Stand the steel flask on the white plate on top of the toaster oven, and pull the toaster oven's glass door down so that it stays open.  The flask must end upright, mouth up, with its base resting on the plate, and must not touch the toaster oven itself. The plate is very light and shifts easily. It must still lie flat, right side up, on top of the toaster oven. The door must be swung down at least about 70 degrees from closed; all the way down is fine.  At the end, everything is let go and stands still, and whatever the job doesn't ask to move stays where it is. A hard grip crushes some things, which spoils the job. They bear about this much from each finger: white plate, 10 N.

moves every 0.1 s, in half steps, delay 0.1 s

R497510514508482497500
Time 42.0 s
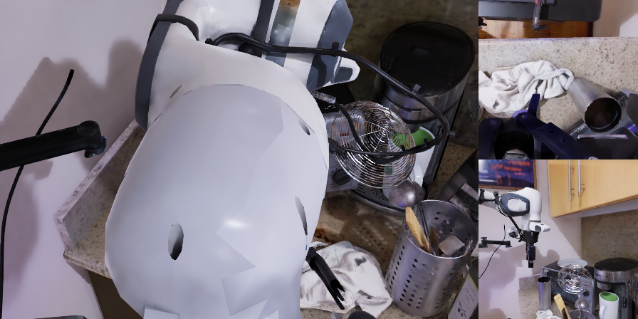C546 R507647385485599496410488542084e493570271

R496520530518466496500
R491530542527452493500
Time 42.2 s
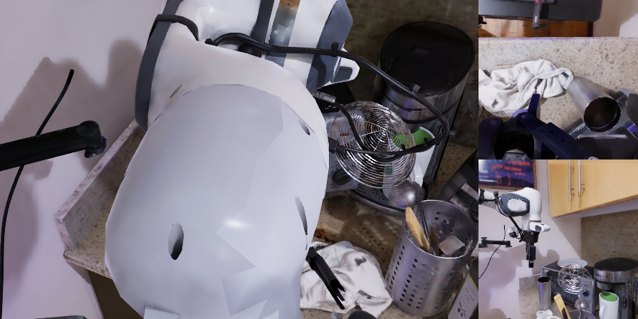C546 R507647387486599498408488536084e494569271

R491538545530444493500
R491540545531442492500
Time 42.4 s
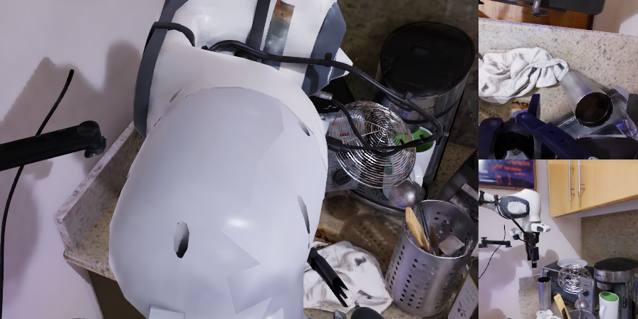C546 R506649391488599503404487523084e495569270

R494540545531440492500
R494540545534440492500
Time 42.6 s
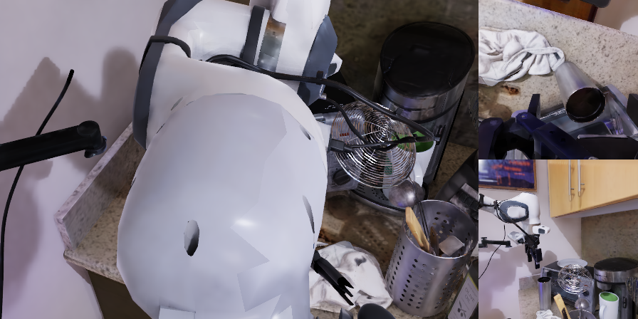C546 R505652394488599509401488508084e496569270

R496540544535440493500
R496542541538442496500
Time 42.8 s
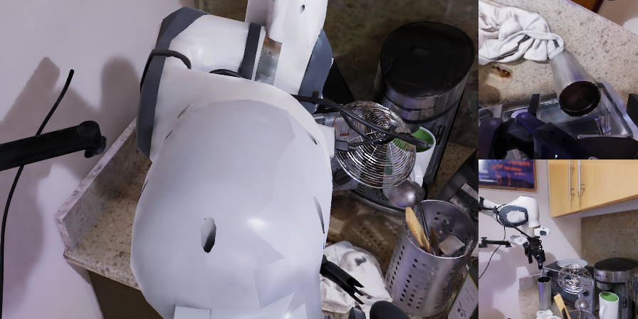C546 R505655398488598516401490493084e498569270

R494544540541444499500
R490546535544448504500
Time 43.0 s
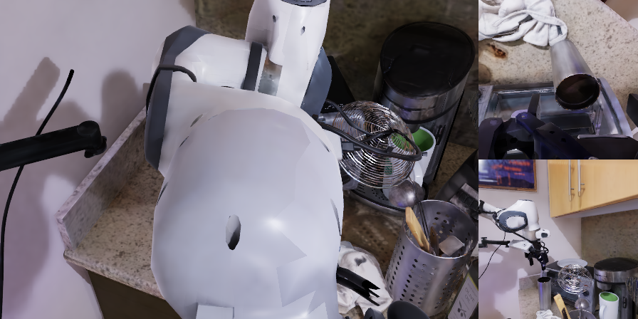C546 R505658402487596523403493478084e501569270

R486546531547450510500
R486548525551454514500
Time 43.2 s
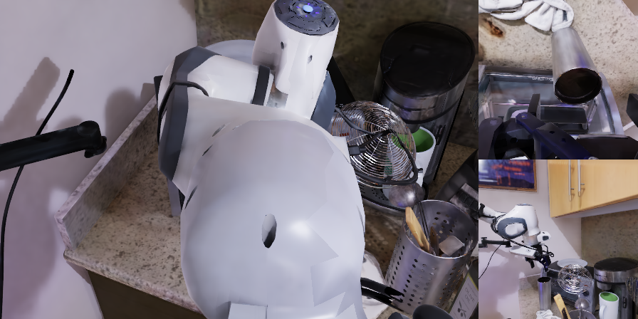C546 R504661405482593532407494465084e505569269

R486548523552458519500
R487546515552462521500
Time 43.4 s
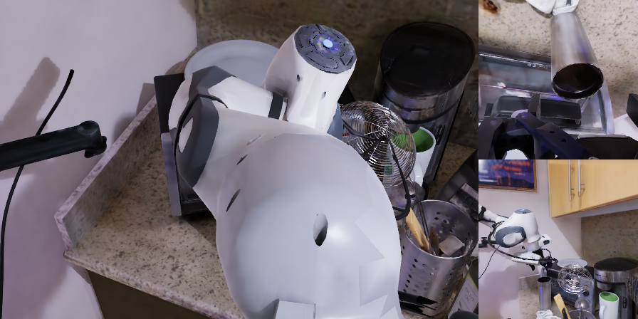C546 R504665407475588541411496454084e511570269

R486546511551466523500
R487538507545472523500
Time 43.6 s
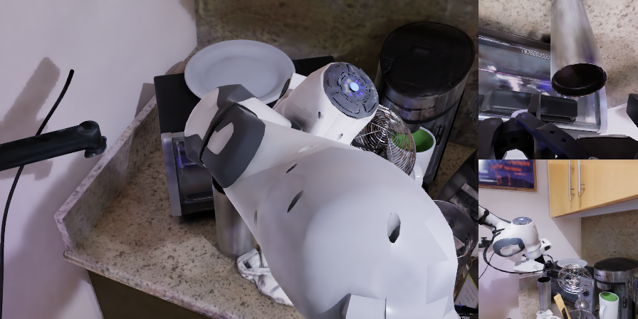C546 R504669408466581548416497446084e520571271

R486530503540478520500
R486514500531484517500
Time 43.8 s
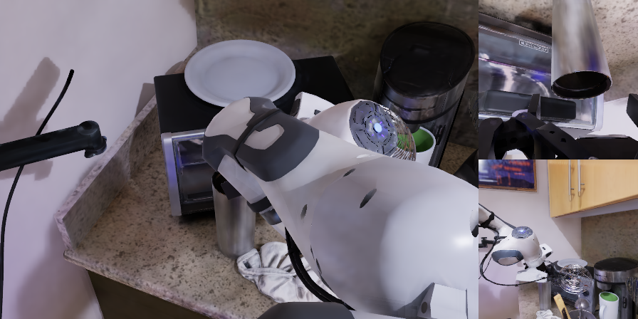C546 R504673409459574553419498441084e529572273

R484502499525488514500
R484492499518492510500e550528488
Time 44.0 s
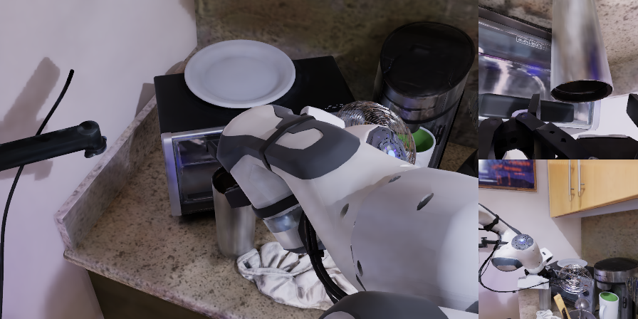C546 R503674409455570555421499438084e535575273

R489488500513496507500e528520486
R492490500510498504500
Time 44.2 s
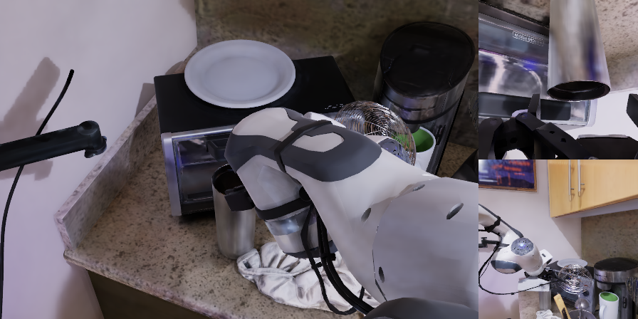C546 R503674409453568557422499437084e538576273

R494492500507498501500
R496494499507500501500
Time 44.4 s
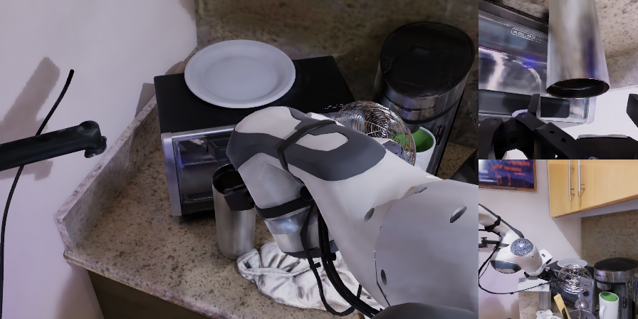C546 R502674409453567557422499437084e538576273

R497494500
R499496499
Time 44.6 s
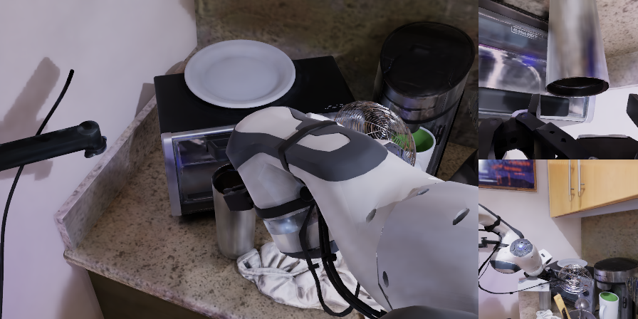C546 R502673409453566558422500437084e539577272

hold
hold
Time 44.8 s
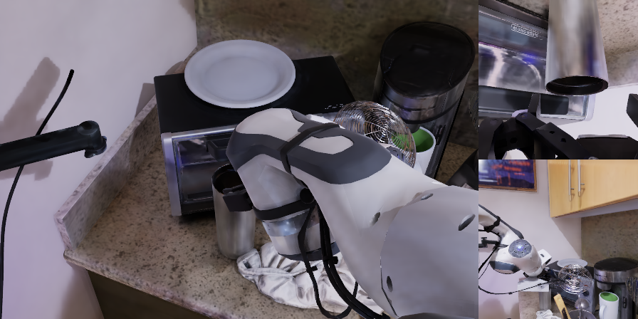C546 R502673409452565559422500437084e540578272

hold
hold
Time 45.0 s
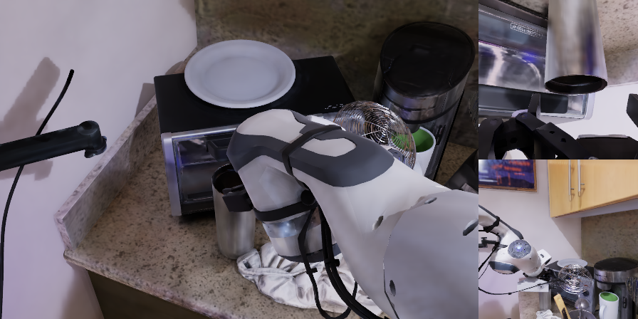C546 R502673409452565559422500437084e540578271

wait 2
R497520508501498501500
R493538513503498503500
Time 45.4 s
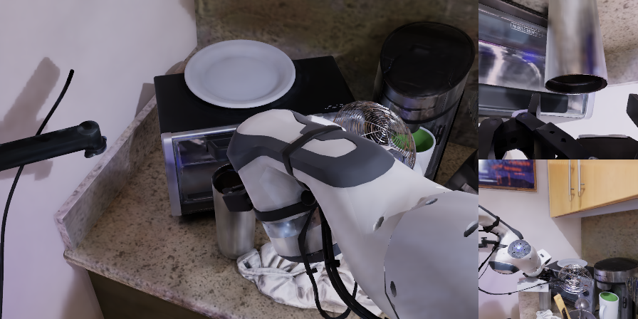C546 R502673409452565559422500437084e542578272

R489552520504498504500
R484554524506498506500
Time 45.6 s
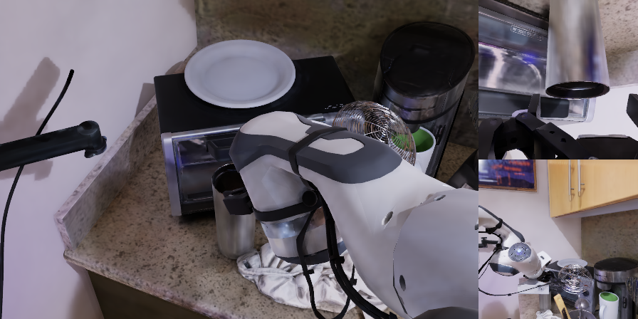C546 R501678409452564560422500437084e546580276

R480544531507498507500
R479530538510498510500
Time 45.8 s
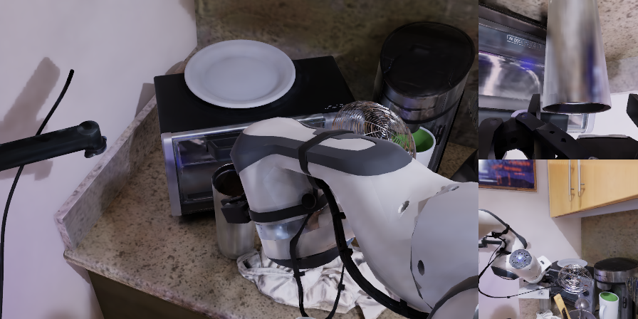C546 R500683410451564560423500437084e554583282

R477516542513498510500
R480508545513500510500
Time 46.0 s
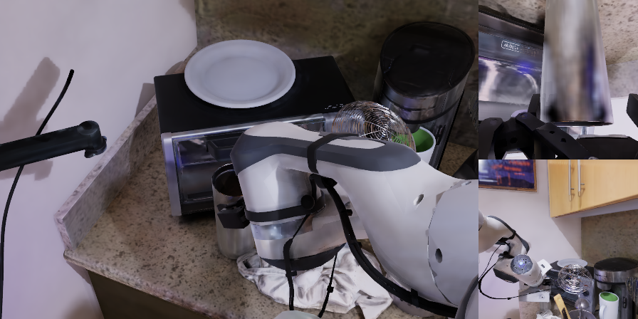C546 R498686412450562560423500436084e561588288

R481502544513500510500
R484498541510500510500
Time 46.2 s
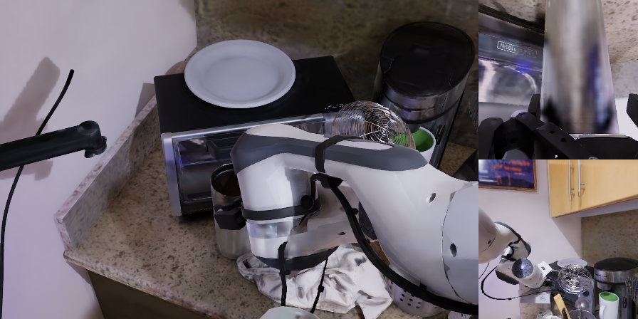C546 R496688414449561561423500436084e566593293

R490492535510500507500
R496488533510500507500e538552521
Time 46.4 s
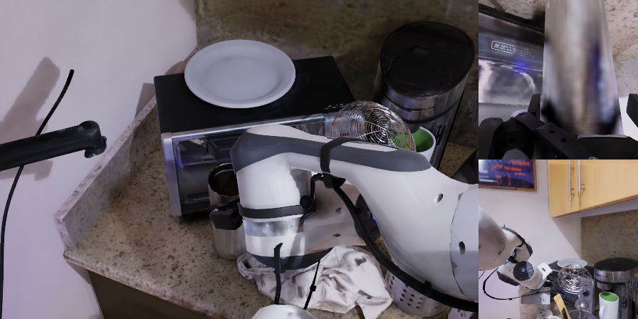C546 R494689415448559561423499436084e570597295

R503486528508502503500e525538511
R507484524508502503500
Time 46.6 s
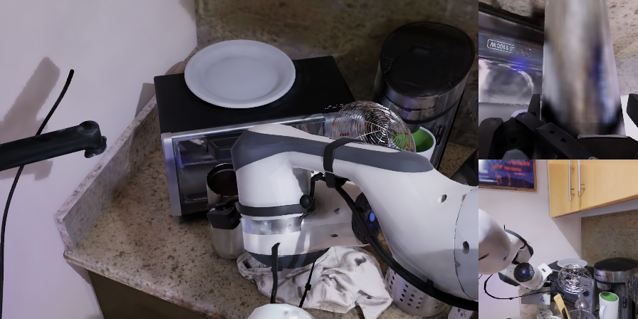C546 R493690416447558562424499436084e572600297

R510482524507502501500
R513484521506502503500
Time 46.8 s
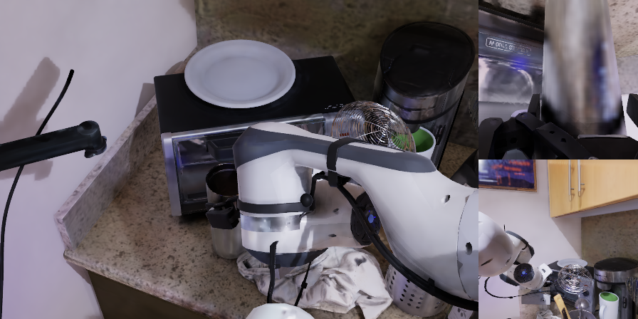C546 R493689416447557562424499436084e573601297

R513484521
R513484521
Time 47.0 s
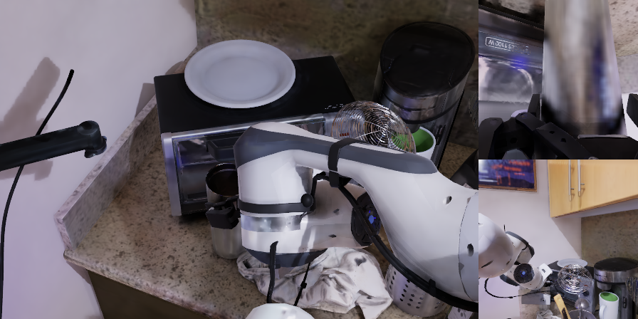C546 R493689416447557562423499436084e573602297

R511486517
R507490513
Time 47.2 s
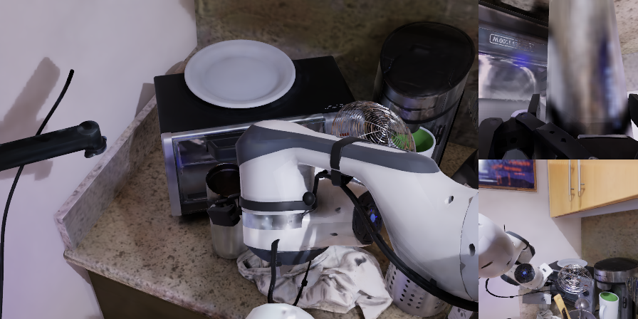C546 R494688418447556563423499436084e573602297

R503494506503500500460
R500498503500500500460
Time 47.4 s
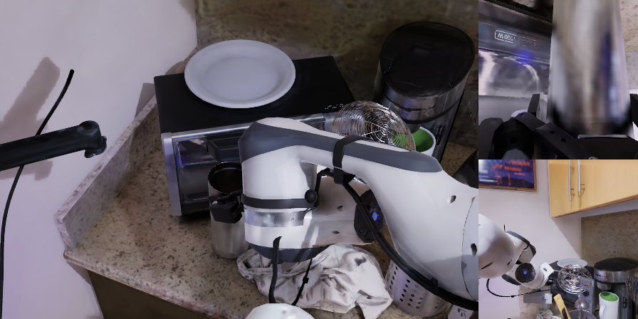C546 R495688418447556564423500437081e573602297

R499500499500498500460
R499500499500498500460
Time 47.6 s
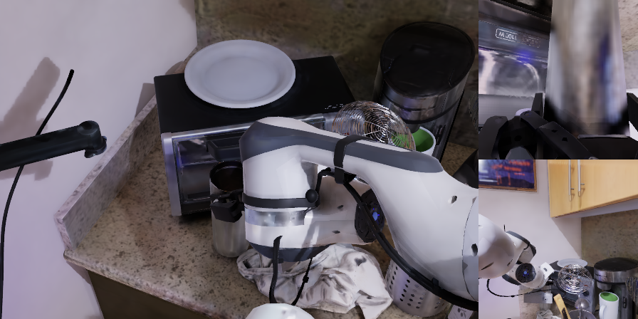C546 R495688419447556564423500437078e574602297

R499500499500498500460
R499500499500500500460
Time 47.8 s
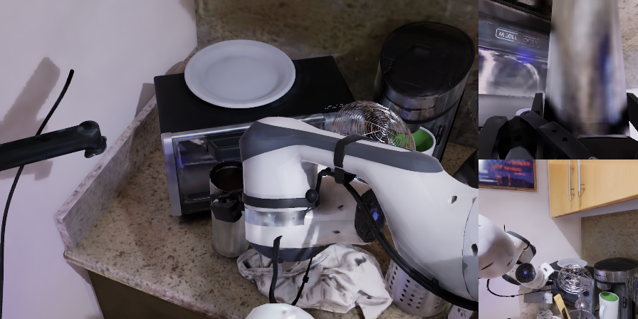C546 R495688419447556564423500436078e574602297

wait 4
R487498490
R475496480
R465482470
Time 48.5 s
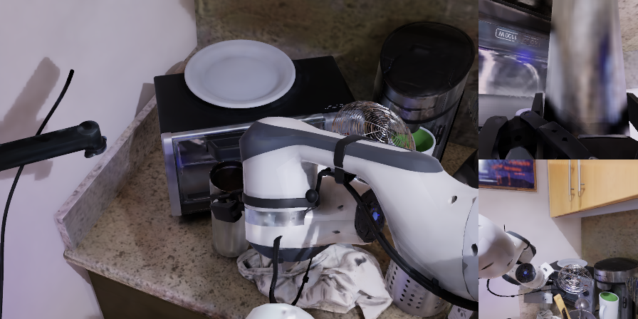C546 R494688418447556564423500436078e574603297

R459466462
R468420464
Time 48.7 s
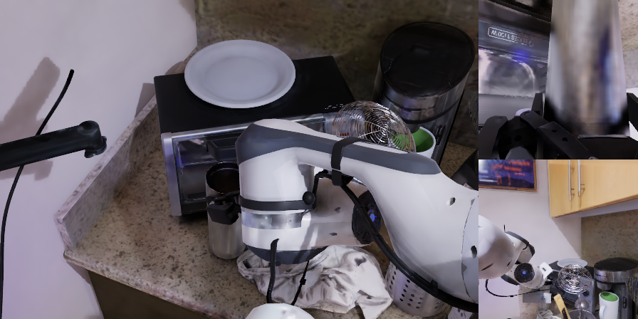C546 R491687416446555563424500435078e573602297

R482382470
R499350476
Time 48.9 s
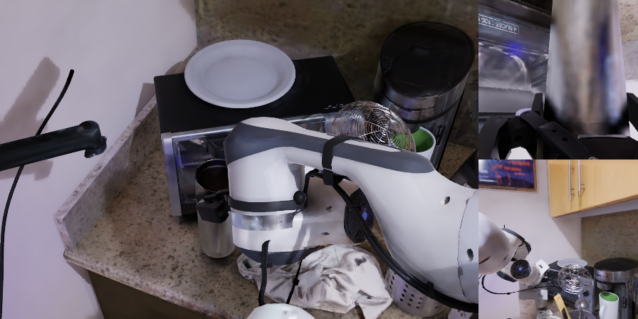C546 R487677415444552564424499435078e569598291

R511348475496504496490
R514360475490504493490e258382326
